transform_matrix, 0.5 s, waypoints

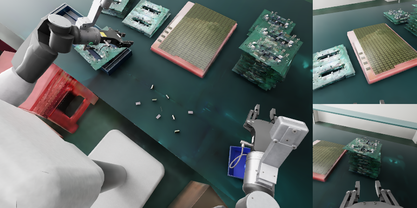R 460 -337 248, 95 21 -25, 25 -96 13, 31. L 486 211 145, 75 -19 -63, -26 -96 -2, 48. Camera 156 -191 701, 29 22 -93, 60 -80 0
right matrix: 0.210 0.247 0.946 0.460 0.182 -0.961 0.210 -0.337 0.961 0.128 -0.247 0.248; gripper: 0.031
left matrix: 0.601 -0.262 0.755 0.486 -0.179 -0.965 -0.192 0.211 0.779 -0.020 -0.627 0.145; gripper: 0.048

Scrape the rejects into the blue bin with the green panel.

right matrix: 0.219 0.178 0.959 0.430 0.605 -0.796 0.010 -0.364 0.766 0.578 -0.282 0.133; gripper: 0.028
left matrix: 0.620 -0.614 0.489 0.532 -0.628 -0.762 -0.161 0.191 0.471 -0.207 -0.857 0.152; gripper: 0.047
